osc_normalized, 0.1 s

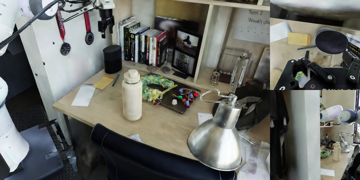R 653 372 254, -1 0 -100, 85 53 -1, 87. Camera 124 -683 683, 46 67 -58, 82 -57 0

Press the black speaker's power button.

[0.000, 0.000, 0.000, 0.000, 0.000, 0.000, -0.99]
